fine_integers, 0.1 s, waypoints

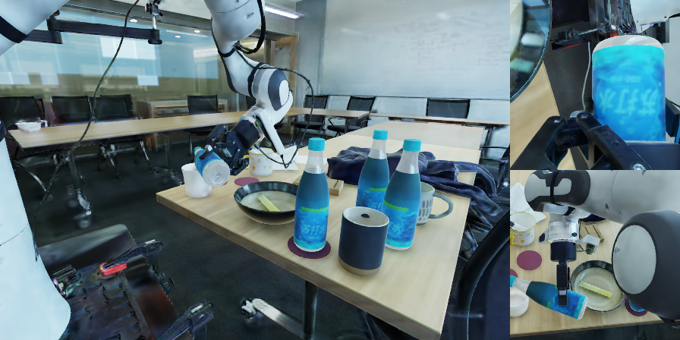R 406 195 127, -86 -14 -49, -50 11 86, 65. Camera 91 -380 325, 60 74 -30, 78 -62 0
40607,19514,12674,15106,-15576,-7305,6532

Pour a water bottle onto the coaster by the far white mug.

39165,18969,13834,14643,-15496,-7264,2562
